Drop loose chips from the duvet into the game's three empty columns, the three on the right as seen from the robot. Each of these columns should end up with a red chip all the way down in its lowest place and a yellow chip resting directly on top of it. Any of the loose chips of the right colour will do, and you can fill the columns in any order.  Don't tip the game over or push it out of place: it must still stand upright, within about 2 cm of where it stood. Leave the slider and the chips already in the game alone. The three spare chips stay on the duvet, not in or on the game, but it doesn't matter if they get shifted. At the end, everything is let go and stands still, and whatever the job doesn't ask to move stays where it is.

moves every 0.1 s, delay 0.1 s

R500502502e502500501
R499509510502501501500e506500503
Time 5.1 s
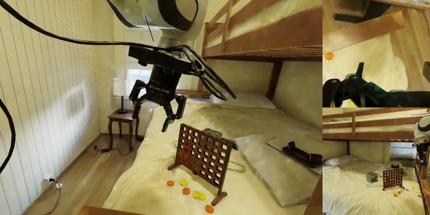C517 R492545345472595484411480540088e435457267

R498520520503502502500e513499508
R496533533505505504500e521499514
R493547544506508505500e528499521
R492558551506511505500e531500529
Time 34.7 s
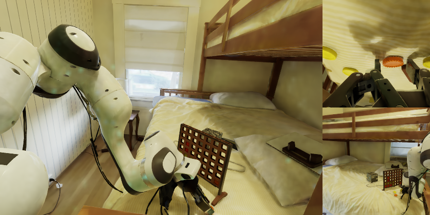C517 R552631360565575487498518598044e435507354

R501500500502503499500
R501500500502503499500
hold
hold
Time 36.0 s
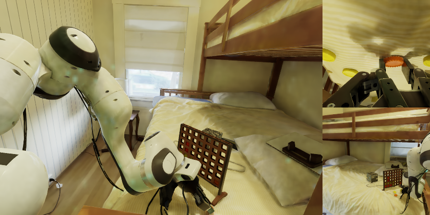C517 R553631360565575487501516599031e435508354

R499500500499500500470
R499499499499500500470
R499499499499500500470
hold
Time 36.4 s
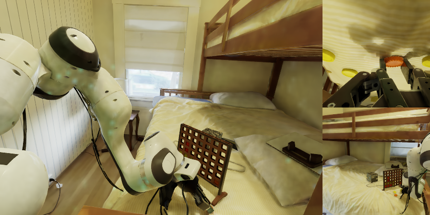C517 R552632360565575487500516599030e434508354

hold
R501499498
R501499498
R501499499
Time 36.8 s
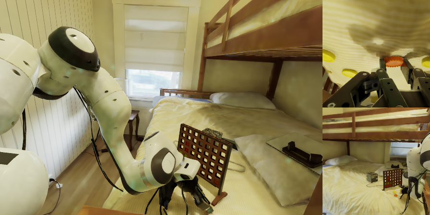C517 R552632360565575487501517599030e434508354

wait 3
R500494501501501500490
R499489502502502500490
R496475505507507501490
R493464507511511503490
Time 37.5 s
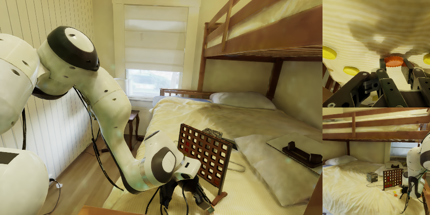C517 R553630360566574486502517599030e433507353

R490456509515516505490
R487452509518519507490
R486453509520521509490
R485455508521521509490
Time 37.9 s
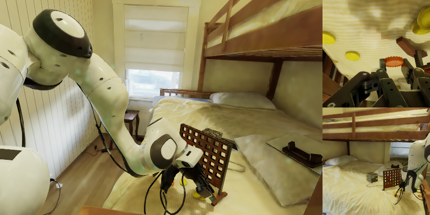C517 R554618363564575485516505598030e431499350

R486458507522521509490
R487460507522521509490
R487462507522521508490
R488462508522521508490
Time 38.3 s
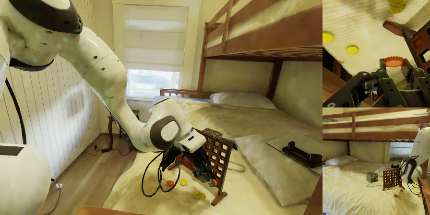C517 R553605366557581488537488592030e430487342

R489462509522521508490
R490462509521521508490
R492463510521521507490
R494463511521521507490
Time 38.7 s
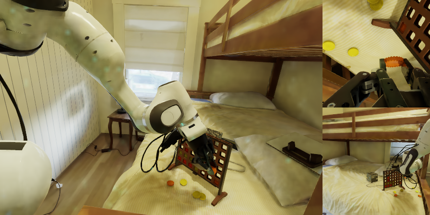C517 R552593368551585492556474579030e428480334

R496465512522521507490e505474469
R497467512522521507490e507476470
R498469512522521507490
R498470512522521507490
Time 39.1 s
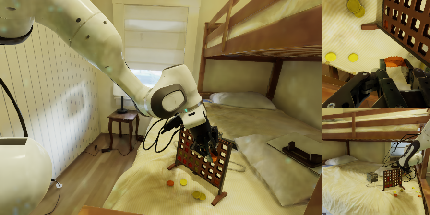C517 R551583370547588498571463560030e426475328

R499472512521521507490
R500474513521522507490
R501476513521522506490
R502478513521522506490
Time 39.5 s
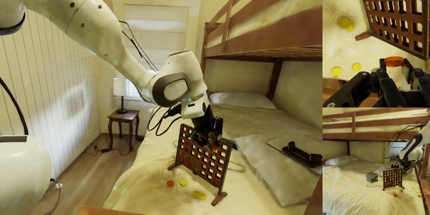C517 R551575374543590506583457536030e426471324

R503480513521521506490
R504482512521521506490
R505484512521522506490
R505486512521522507490
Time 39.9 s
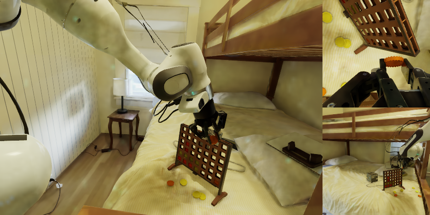C517 R552569377542590514589456510030e426470322

R506489513521522506490
R507491513521522506490
R509493513521522506490
R511494513521522505490
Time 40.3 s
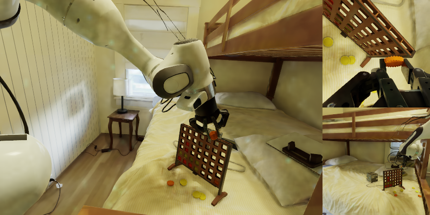C517 R552567380541589521591462483030e426469321

R514496514521522504490
R516497513521523503490
R517498513521523503490
R518497513521523503490
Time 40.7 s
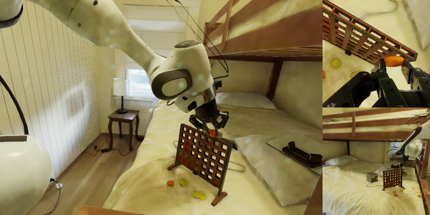C517 R553567384542586529586472458030e428469321

R518497512522523503490
R519497511521522503490
R517495508516517502490
R516495506513514502490
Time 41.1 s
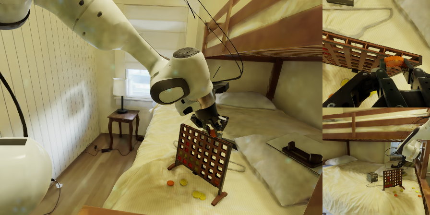C517 R555568388545582535577484438030e431470323

R515495505511512501490
R515497504511512501490
R515499503511512500490
R515498502510511500490
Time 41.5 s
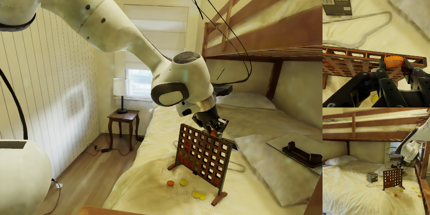C517 R557569390546580537571492430030e434471324

R514496500507509499490
R513493498505506499490
R512492497504505498490
R511492496503504498490
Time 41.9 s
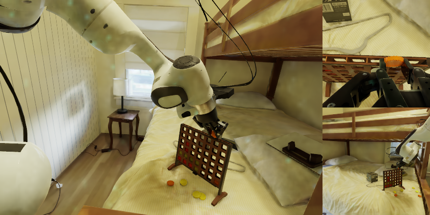C517 R558571392547579539567497426030e435471325

R510493496503504498490
R510493496502504498490
R508494496502503499490
R505495498
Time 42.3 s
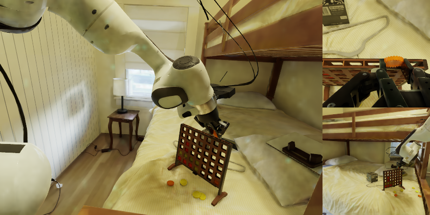C517 R560570391549578539565496424030e436471325

R502497499
hold
hold
R498501500
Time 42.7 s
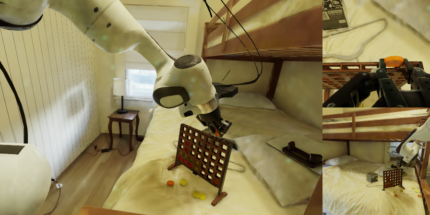C517 R561568391550577539564498423030e437471324

R499502499
R499502499
R499502498
R500501498
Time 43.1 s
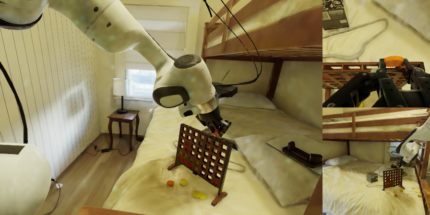C517 R560568391550577540564498423030e438470324

R500502498
R500502498
R500502498
hold
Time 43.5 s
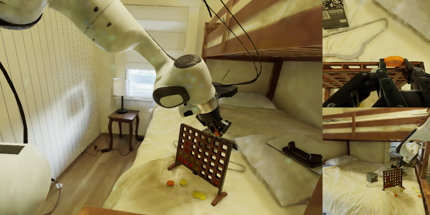C517 R560569391550577539564498424030e438470324

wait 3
R501503500
R501505500
R502506500
R502507500
R502508499
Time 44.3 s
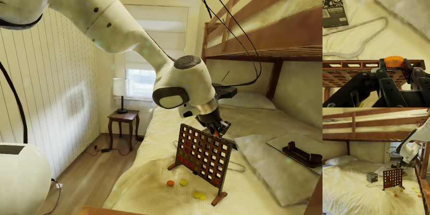C517 R560570391549578539564498423030e438470324

R503509499
R503509500
R503507500
R503504501
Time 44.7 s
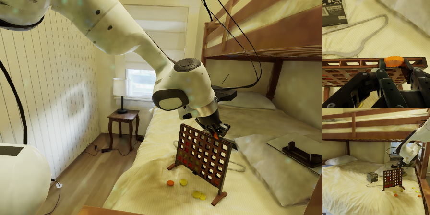C517 R560572390549578539563498423030e438471324

R503503501
R503503501
R503503501
R503503501
R503503501
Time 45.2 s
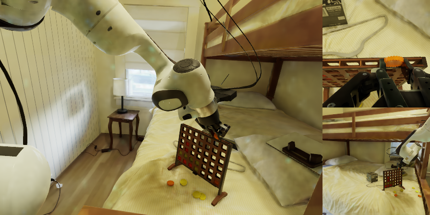C517 R560572390549578539563498423030e438471324

R502503500
R501503500
R500503500
R500503500
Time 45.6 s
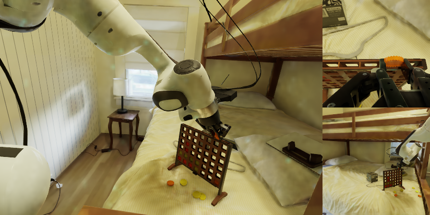C517 R561572391550577539564498423030e439471325

R499503500
R499500501
R499497501
R499497501
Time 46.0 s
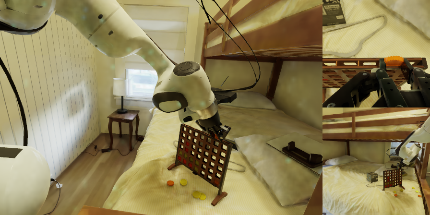C517 R561573390550578538564496423030e439472326

R499497501
R499497501
R499497501
R499497501501500501514
R499497501501500501514
R499497501501500501514
R499497501501500501508
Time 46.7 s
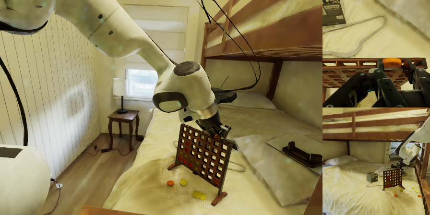C517 R561573390550578538564497423040e439472326

R498498502
R498499502
R498499501
hold
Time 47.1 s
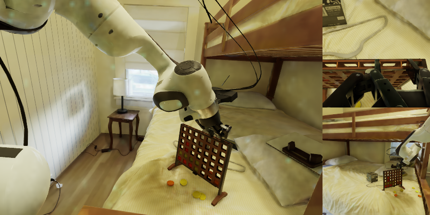C517 R561573390550578539564497423044e439472326

hold
hold
hold
R499501499
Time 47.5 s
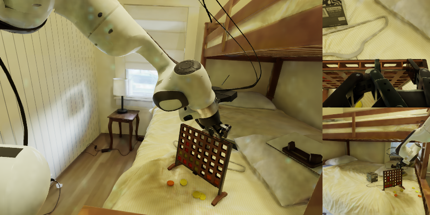C517 R561572391550577539564498423044e439472325

R499501499
R498498498500499500500
R496495496499498500500
R487488493497494499500
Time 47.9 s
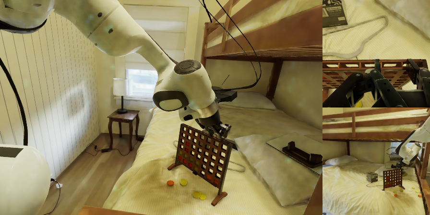C517 R561572391550578539564498423044e438471325

R479483490496489498500
R467485489494484497500
R459490488493480497500
R460500489491477496500
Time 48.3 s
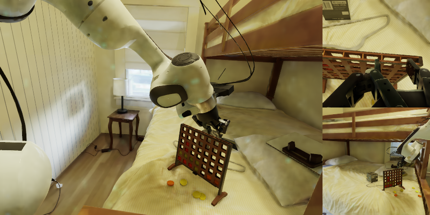C517 R556568388547579539571492430044e437467319

R464508490491475495500
R473516492491474494500
R482519493491474493500
R489521495491474492500
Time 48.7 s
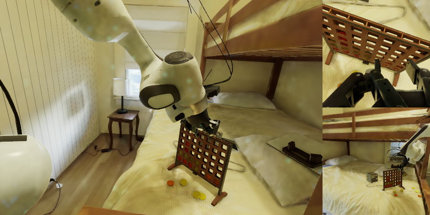C517 R544572386539583541585485450044e438462309

R495522497491474491500
R500523498491474490500
R502526499491475490500
R503530500490475491500
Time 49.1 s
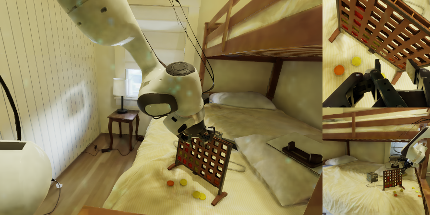C517 R540581384532585542594477476044e443462307

R505534502490475492500
R508538502489475492500
R510542502488476491500
R511545503488476491500
